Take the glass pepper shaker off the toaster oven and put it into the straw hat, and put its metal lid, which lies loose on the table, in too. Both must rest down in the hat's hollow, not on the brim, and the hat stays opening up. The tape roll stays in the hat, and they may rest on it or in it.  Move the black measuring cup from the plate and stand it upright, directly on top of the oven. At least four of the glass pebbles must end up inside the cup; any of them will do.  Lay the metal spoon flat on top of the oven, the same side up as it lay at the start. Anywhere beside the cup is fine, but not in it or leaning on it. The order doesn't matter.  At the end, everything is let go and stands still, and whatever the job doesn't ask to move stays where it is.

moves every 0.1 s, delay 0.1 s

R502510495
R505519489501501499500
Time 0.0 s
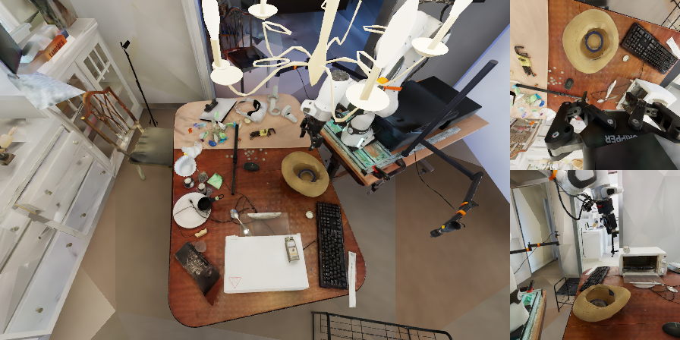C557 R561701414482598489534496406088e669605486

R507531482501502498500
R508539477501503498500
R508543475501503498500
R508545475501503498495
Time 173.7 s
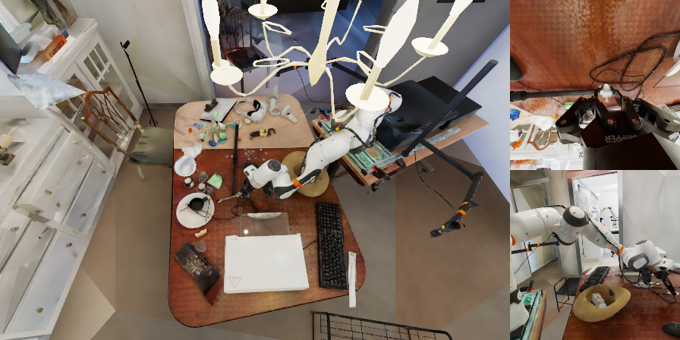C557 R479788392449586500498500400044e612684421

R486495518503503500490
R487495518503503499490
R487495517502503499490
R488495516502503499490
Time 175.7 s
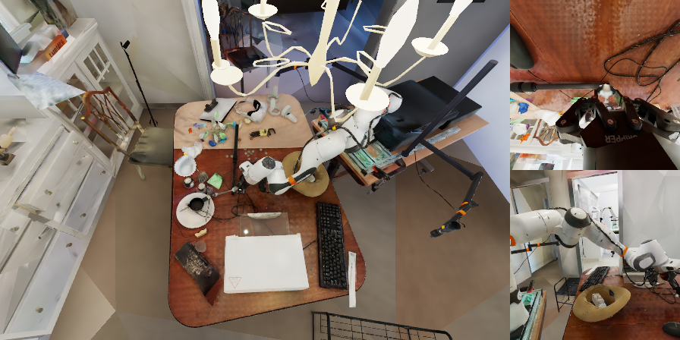C557 R473787400449586506496505400044e609686423

R501499497
R501498495
R501494496
R500491497500500502490
R500488499
R500485500500500503490
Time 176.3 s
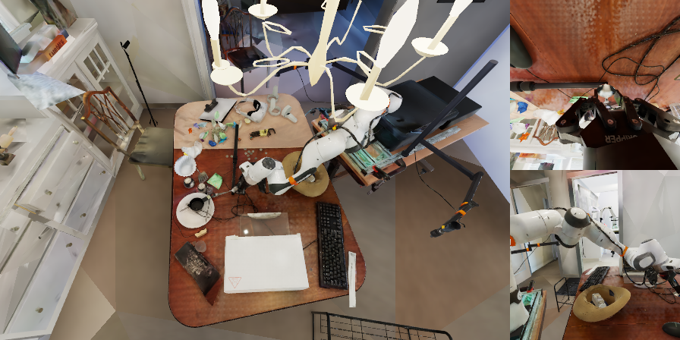C557 R473786399448585506496505400044e609686423

R500484500499499504490
R501485500499499505490
R505487498499499506490
R510490497499498506490
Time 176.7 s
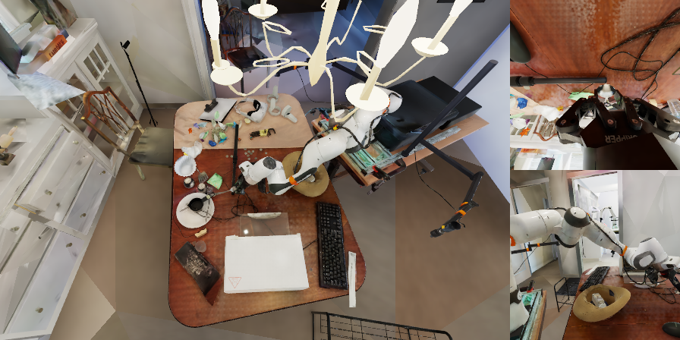C557 R471783398445584505497504400044e609686423

R514493493499498505490
R517496491498497505490
R518497489498497504490
R518498489498497503490
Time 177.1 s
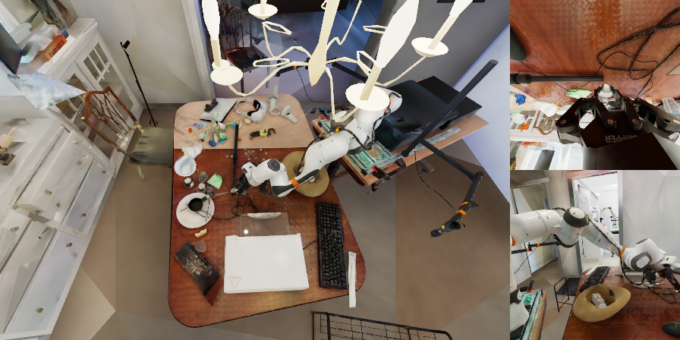C557 R473782395441580504499504400044e612686421

R516498489498496503490
R514497491498497503490
R512497493498497502490
R510497497499498501490
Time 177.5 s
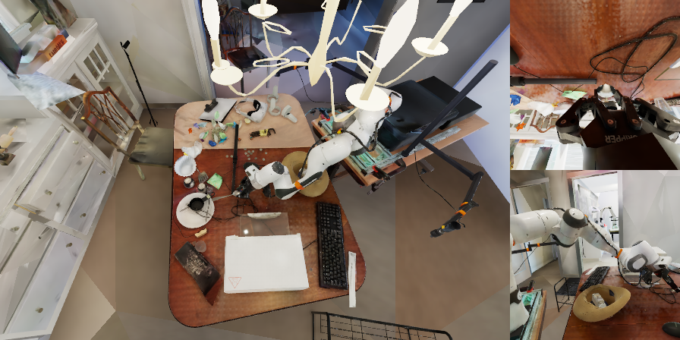C557 R476783390438578502501503400044e614686419

R509497497499497502490
R509497497499497502490
R510498496499497502490
R510499496499498502490
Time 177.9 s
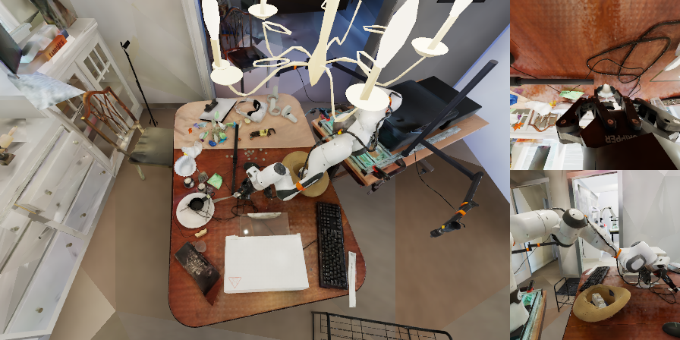C557 R476783389437578500503503400044e614686419

R509498498
R507497500
R506497502
R505497504
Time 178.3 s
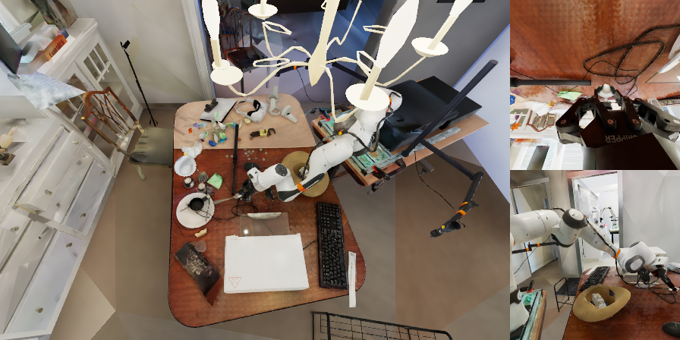C557 R477784387437578499504502400044e615687418

R505497504
R505497504
R505498503
R505498501
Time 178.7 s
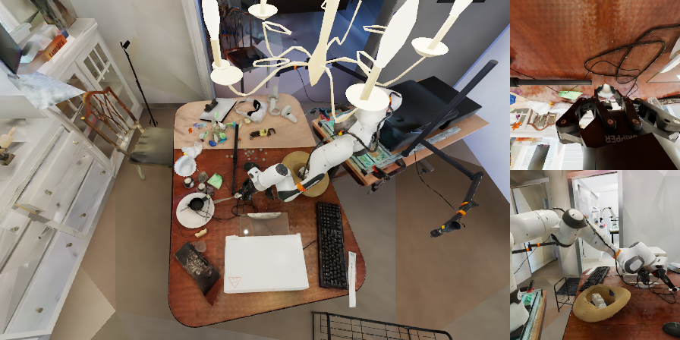C557 R478784388436577499504502400044e615686418

R504497500
R502496500
R501496500
R500498500
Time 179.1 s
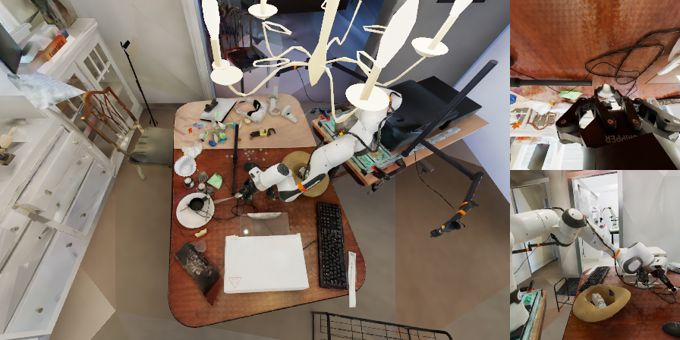C557 R479783388436576499505502400044e616686417

hold
hold
R499502500
R499502500
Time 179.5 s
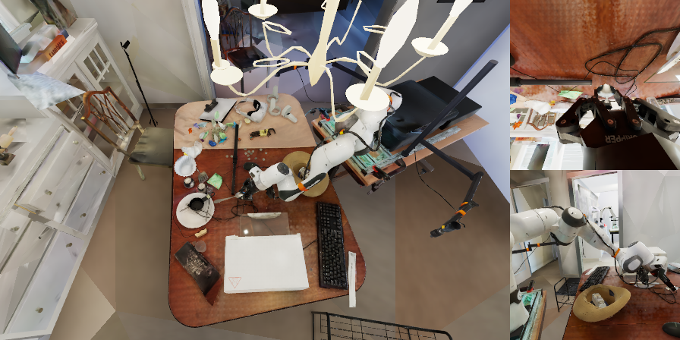C557 R479783388436577499504502400044e616684417

R498501500
R498501500
R498501500
R498501500
R498501500
R501500504501501497490
R504499508501503494490
R502502513502504492490
R500503516502505490490
R495505516501506491490
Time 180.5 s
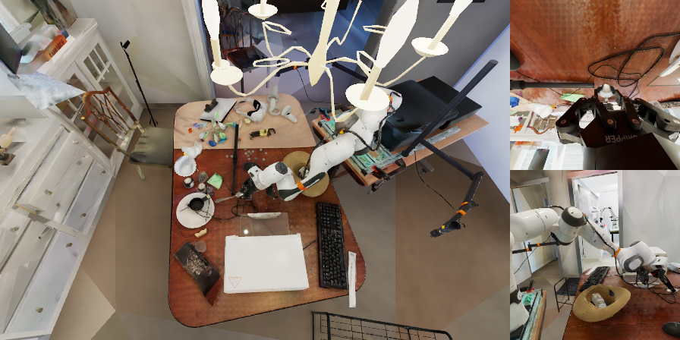C557 R480784390440580501503503400044e616684418

R491507513501506492490
R487504511501505494490
R485501509501504496490
R483500510501503498490
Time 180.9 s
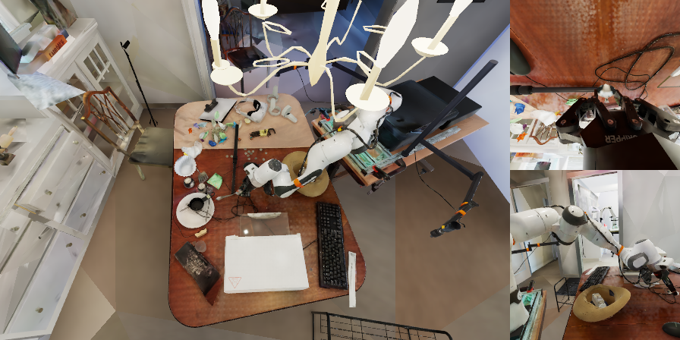C557 R479786395448585504499504400044e613683420

R483501511
R483502512
R483504512
R487504508
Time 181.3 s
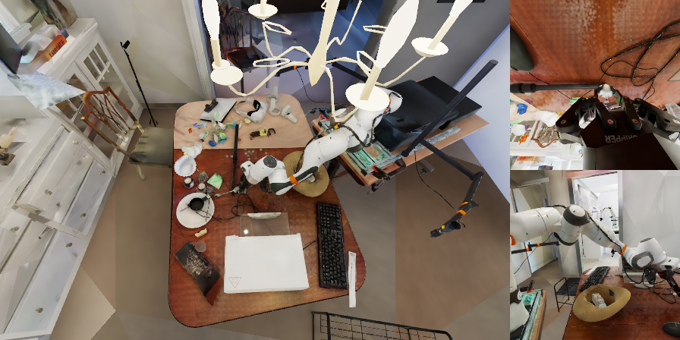C557 R475785399450586504497503400044e610684422

R491505503
R495505499
R497504497
R497499497
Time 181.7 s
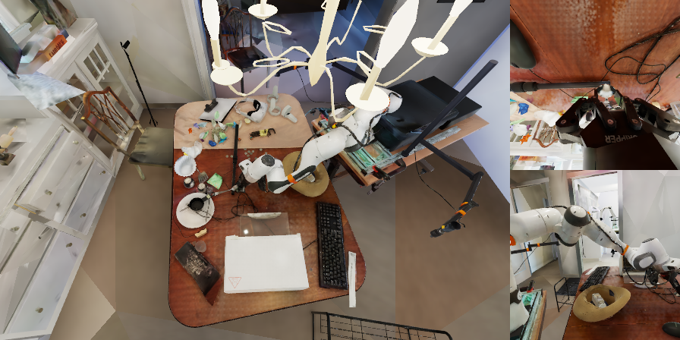C557 R473785401450586504496503400044e608684423

R497494497502500502490
R496490497
R496486498
R497484498
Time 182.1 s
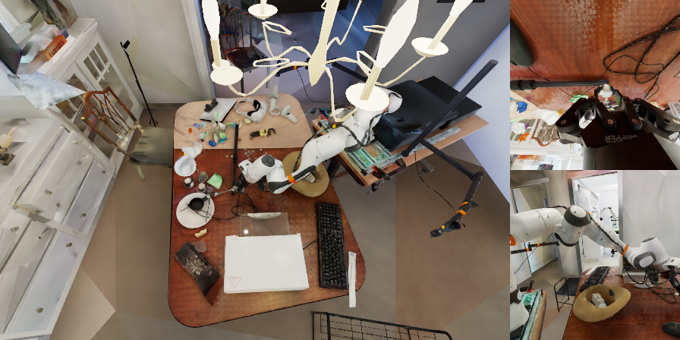C557 R472784400449586504497503400044e608684423

R498483498501501502490
R499482498
R499481498
R499480498
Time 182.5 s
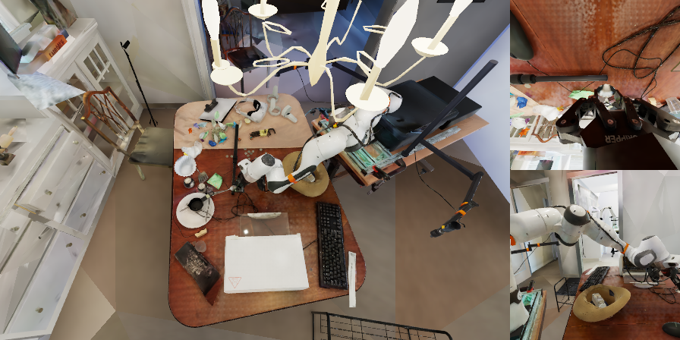C557 R471780399447585504498503400044e609684423

R500480499
R501485499
R503489500
R503494501
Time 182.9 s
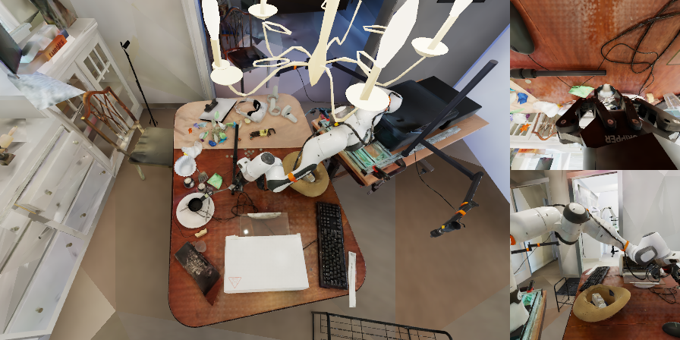C557 R469776398447585504498503400044e609682423

R504496501
R504496502
R504496502
R503496502
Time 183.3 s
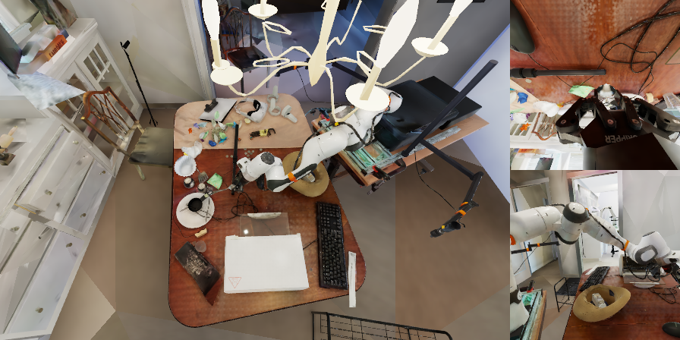C557 R470776398447585504498504400044e609681423

R503497502
R503498502
R502499502
hold
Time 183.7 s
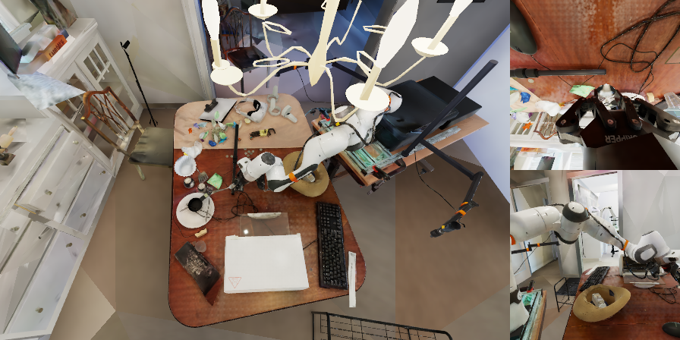C557 R470775398447585505497504400044e610681423

hold
hold
hold
hold
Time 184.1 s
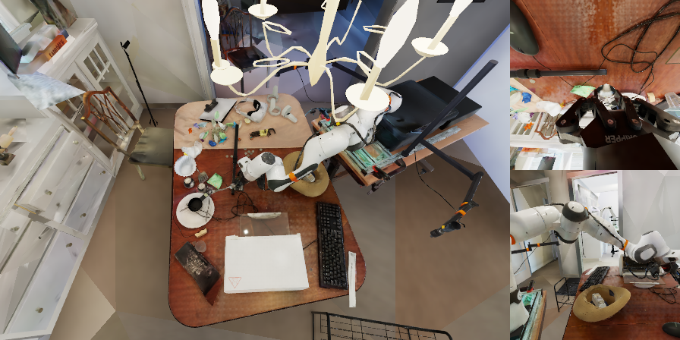C557 R470775399447585506496504400044e610680422

hold
R500500498501499501490
R501500498
R501500498503499501490
R501500499503499501490
R501500499504499501490
R500501500504499501490
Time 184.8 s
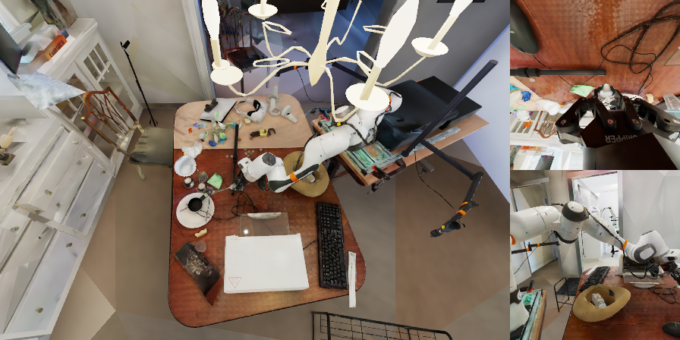C557 R471774397447585507498507400044e611680422

R500502500504499502490
R500503500505499502490
R500504499505499502490
R501504498505498502490
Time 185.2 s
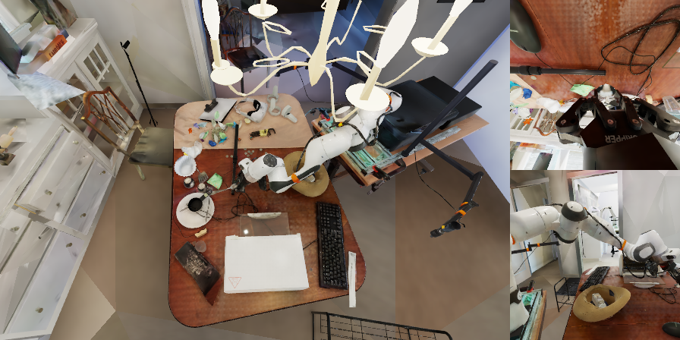C557 R472774397447584508499509400044e612680421

R503505495504498503490
R504505493504497503490
R505505490503496503490
R505505489502496504490
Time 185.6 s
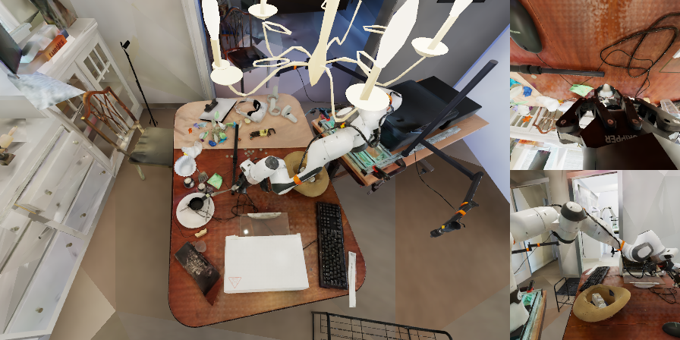C557 R474774395447584510501512401044e613680420

R503506489501496504490
R502506489500496505490
R501507490498497505490
R501509490496497504490
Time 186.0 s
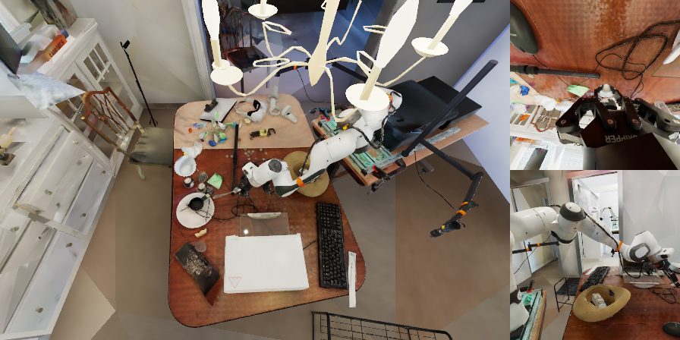C557 R477775392445583509503513401044e616680418

R501511491495498504490
R501511492494498504490
R500509494495498503490
R499509495495498504490
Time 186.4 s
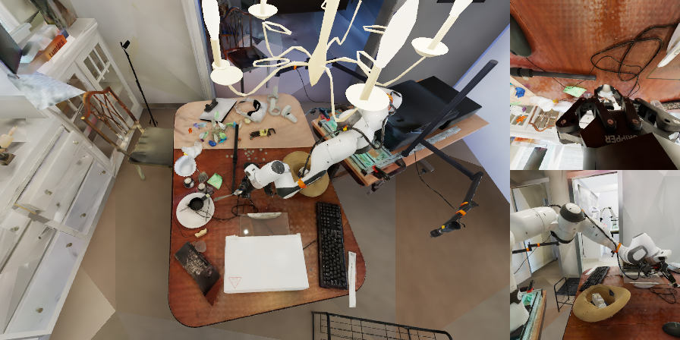C557 R478777389443582506504510401044e616681418

R498509496495498504490
R498508497496498504490
R498509498495499503490
R497509499495499504490
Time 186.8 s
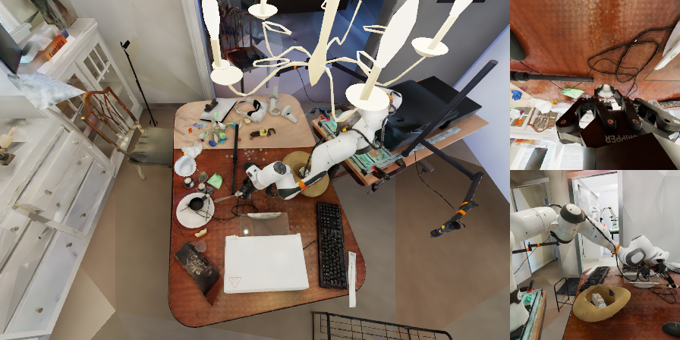C557 R479779388441581503504507400044e617681417

R497508499495499504490
R496506500497498503490
R495505501498498502490
R494503501498498502490
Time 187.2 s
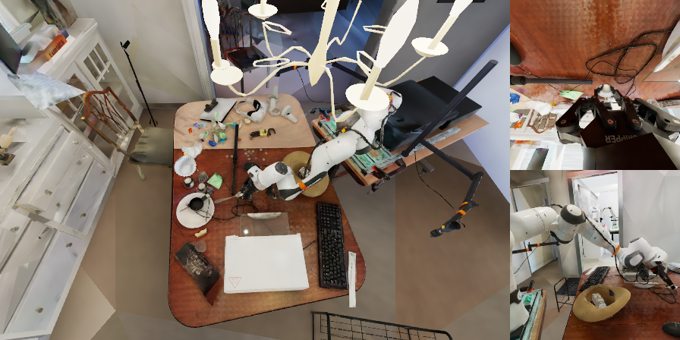C557 R480781388440580501504504400044e617682417

R494502501498499502490
R494502500498499502490
R495502500
R496502499
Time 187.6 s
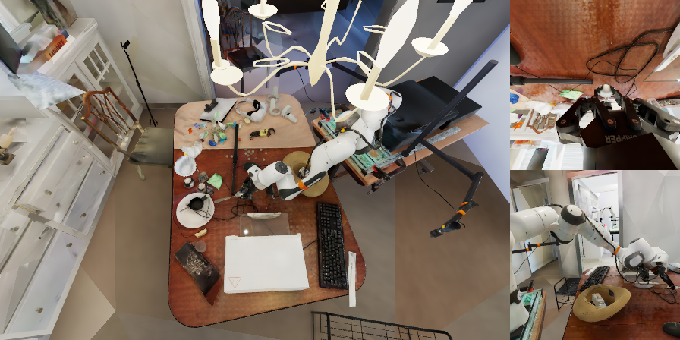C557 R479781388440580500504503400044e616682418

R497502498
R497501497
R498501497
R498501498
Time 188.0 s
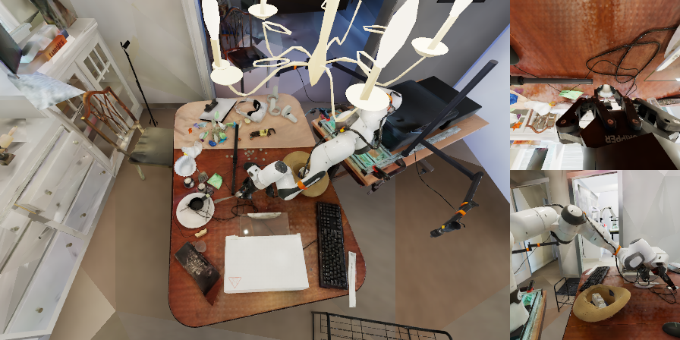C557 R479781388439579499504503400044e616682418

hold
hold
hold
hold
